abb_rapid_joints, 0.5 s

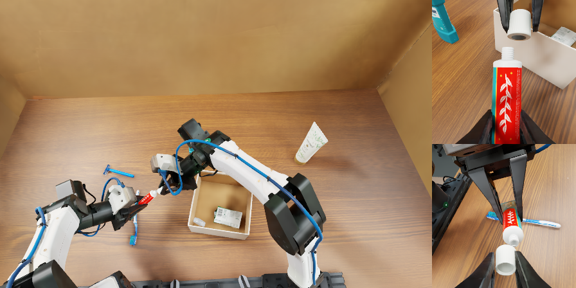R joints 39 116 94 -48 -54 -53, 267 131 172, -34 76 -56, 94 28 -19, 18. L joints 25 79 40 -50 58 89, 242 203 126, 37 -77 -52, -90 -45 2, 22. Camera 26 -2 854, 49 -3 -87, -5 -100 1
T_ROB_R: MoveAbsJ [38.9,116.3,93.5,-48.4,-53.6,-53.5], vmax, fine, tool0;
T_ROB_R: g_MoveTo 17.8;
T_ROB_L: MoveAbsJ [24.7,79.1,39.7,-49.9,58.0,88.6], vmax, fine, tool0;
T_ROB_L: g_MoveTo 22.2;

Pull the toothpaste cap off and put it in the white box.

T_ROB_R: MoveAbsJ [38.7,102.4,85.4,-61.5,-22.9,-80.6], vmax, fine, tool0;
T_ROB_R: g_MoveTo 3.3;
T_ROB_L: MoveAbsJ [-2.8,63.5,28.6,-29.3,25.9,18.9], vmax, fine, tool0;
T_ROB_L: g_MoveTo 9.0;
